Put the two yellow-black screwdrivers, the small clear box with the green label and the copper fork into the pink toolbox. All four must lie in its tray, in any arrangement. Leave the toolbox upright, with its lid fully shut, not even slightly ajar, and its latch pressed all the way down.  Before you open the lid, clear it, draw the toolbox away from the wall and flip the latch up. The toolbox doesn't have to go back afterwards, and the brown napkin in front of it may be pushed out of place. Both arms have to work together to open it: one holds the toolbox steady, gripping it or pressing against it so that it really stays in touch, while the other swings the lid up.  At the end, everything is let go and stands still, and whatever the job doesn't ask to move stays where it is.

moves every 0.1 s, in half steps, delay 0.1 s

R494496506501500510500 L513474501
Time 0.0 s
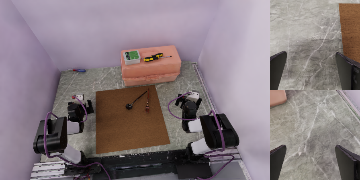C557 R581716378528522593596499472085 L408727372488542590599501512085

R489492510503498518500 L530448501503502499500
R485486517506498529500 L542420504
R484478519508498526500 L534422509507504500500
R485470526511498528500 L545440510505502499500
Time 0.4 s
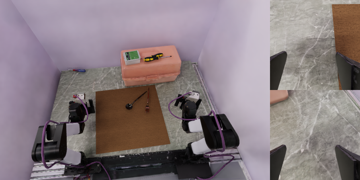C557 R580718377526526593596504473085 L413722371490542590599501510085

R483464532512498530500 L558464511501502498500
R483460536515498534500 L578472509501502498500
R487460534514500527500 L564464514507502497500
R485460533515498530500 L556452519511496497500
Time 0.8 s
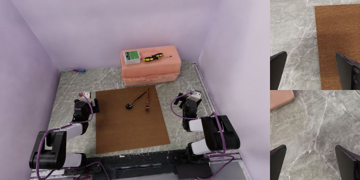C557 R578717379522528594595517473085 L423719370495544590600502505085

R483462532514498532500 L558450520514494497500
R481460535514498536500 L575448523514496497500
R486462531513498529500 L562452521514498497500
R485462533513498529500 L557454522512496495500
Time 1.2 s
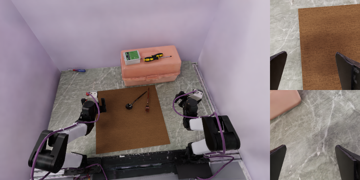C557 R576716381518528594592530474085 L434717371497542590600502502085

R483464532514498532500 L559460521511494497500
R481464535515498534500 L577462520511496497500
R480464537515498537495 L593468520509500496492
R482468538514498539495 L588474517509498496492
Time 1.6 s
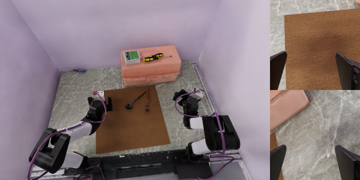C557 R573715383513528595587542476085 L445713372499539592600502500085

R481466540516498540500 L579476519509496496493
R480460542519498539500 L582476519509496496492
R478456545520498540500 L587476519510498494492
R481452544521498538500 L584476520510498494495
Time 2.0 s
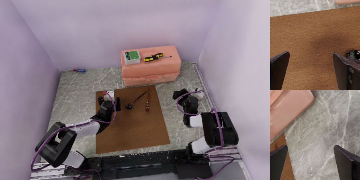C557 R571716385508530595579556476081 L459713372502538592600502497073

R481450547523498539494 L587478519510498494492
R482448545524498542494 L588476520511498493493
R482450543523498539495 L584476520511496493494
R481448544523498539500 L587476519511498493492
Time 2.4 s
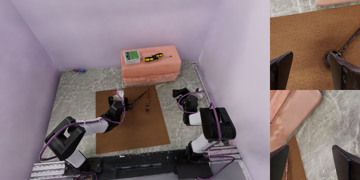C557 R568716388503528596568570477075 L473714373505537593600502494064

R480446546525498540500 L589476518511498493492
R481448544524500538500 L580478518510498494494
R482450543523500539493 L586480516510498494493
R480448542524498542493 L587480514510498494493
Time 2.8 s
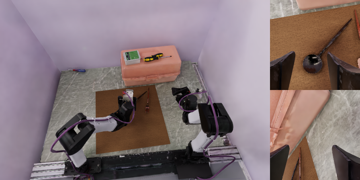C557 R565716391499526597554581479074 L486713374507534594600502492056

R482446543524498538495 L577482515509498493495
R479446543525496540500 L581484513508500495493
R477446542526498543500 L582486511508500495493
R479448539524498538500 L570486511507498497495
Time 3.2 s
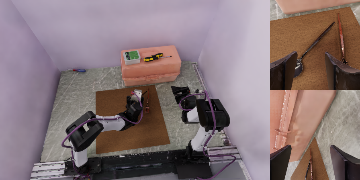C557 R563715395495522597539590482068 L498713375510531595599501489047

R480450537522498537493 L569488509507500497493
R481446535523496535493 L559490507504500498494
R479446536524496533495 L555488509504498498495
R479452532523496528500 L548488510
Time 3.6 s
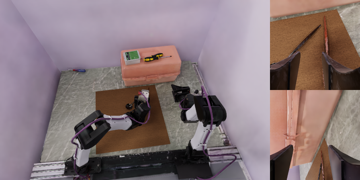C557 R561714398493518598523596484061 L509713375512529595599501487038

R479454527520496526500 L541490506504498498495
R478454524519496523500 L534490506504498498495
R480452525520496521500 L529492506
R481456524519496518500 L529490506
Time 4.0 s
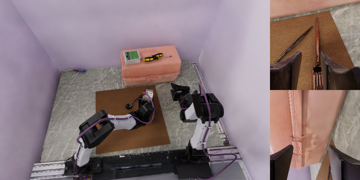C557 R560713400492514599512598487061 L514713376513528595599501487034

R482460522518496517500 L529488506
R482462522519496516500 L527488505
R482460522519496516500 L527488505504500498500
R483462520516496512500 L520490505
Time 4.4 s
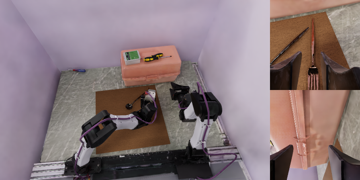C557 R559713401491512599505599489061 L517713376513528595599501486034

R485462517516496507500 L516490505
R486460515516496505500 L513488505
R487462513515496502500 L513486505
R487466513515496502500 L513484505
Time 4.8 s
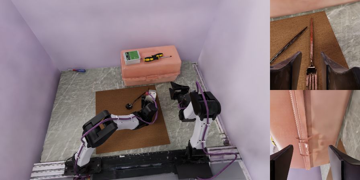C557 R558712402490510599501599490061 L518714376513528595599501486034

R488470512512496503500 L513484505
R494480506509498501500 L511486504
R499492502 L506492501
hold
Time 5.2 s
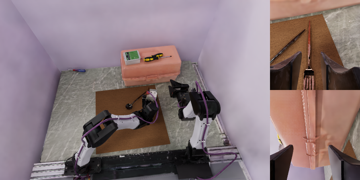C557 R557708403489504599500600496061 L520712377513526596599500486034

hold
R500504500
R500504500
R500504500
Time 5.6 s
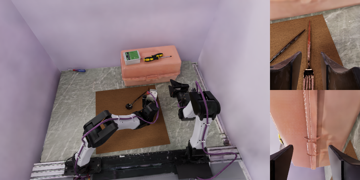C557 R557708403489503599500600497061 L520712376513526596599500487034

R500504500
R500504500
R500504500
R500504500
hold
L497528510485498502500
L494554518467496504500
L494554515469498505500
L487570513463498504500
L477580512462498505500
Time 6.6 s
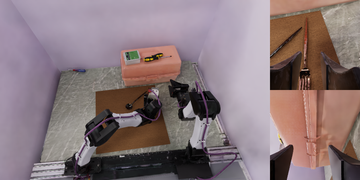C557 R557708403489504599500600496061 L521715378512534593599500487034

L481578512462498505500
L486566508467498504500
L486554503476498502500
L489546503481498500500
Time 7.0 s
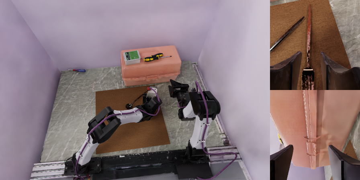C557 R557708403489504599500600496061 L520724380510546588599501488034

L492540505487498499500
L492534509489498498500
L491530511490498497500
L491524511492498498500
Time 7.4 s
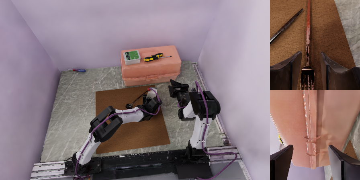C557 R557708403489504599500600496061 L520729380509551586599502488034

L492522514493498496500
L493518512493498496500
L494514510495498497500
L495508509496498495500
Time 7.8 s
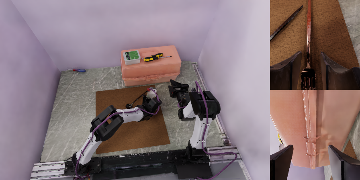C557 R557708403489504599501600496061 L519732381509552585599502488034

L495504509496498495500
L496504507496498495500
L496504507496498495500
L496504507
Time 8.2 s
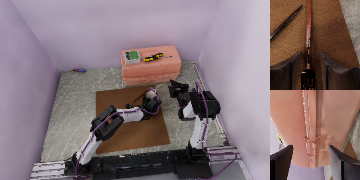C557 R557708403489504599501600496061 L519732381509553585599501488034

L495504504
L497506501
L499504497
L499504497
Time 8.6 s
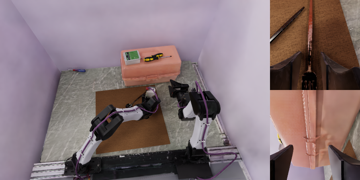C557 R557708403489504599501600496061 L519732382509553584599499489034

hold
hold
hold
L500498500502500501467
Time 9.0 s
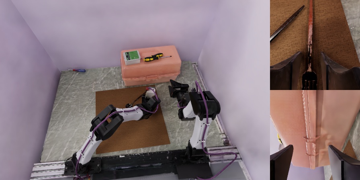C557 R557708403489504599501600496061 L518733382509554584599500489034

L500498500502500501467
L501498498502500501478
hold
hold
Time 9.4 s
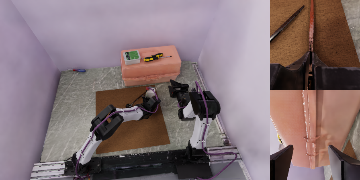C557 R557708403489504599501600496061 L518733382509554584599500489005

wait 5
L498472496502508501496
L495446492502516501496
L488444474502532501496
L485444454501546498496
L483446446503554495496
L490450450505558491496
